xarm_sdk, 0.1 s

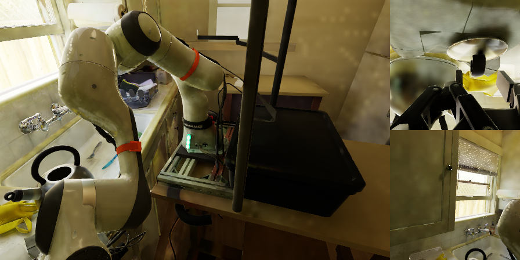R 186 594 78, 73 -25 -63, 33 94 1, 44. Camera -247 763 600, 27 -82 -51, -95 -31 0
arm.set_servo_cartesian([185.7, 594.4, 78.4, 179.2, 50.7, 160.1])
arm.set_gripper_position(447)

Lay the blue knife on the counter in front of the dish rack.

arm.set_servo_cartesian([171.9, 538.2, 121.3, 183.3, 44.6, 168.9])
arm.set_gripper_position(451)
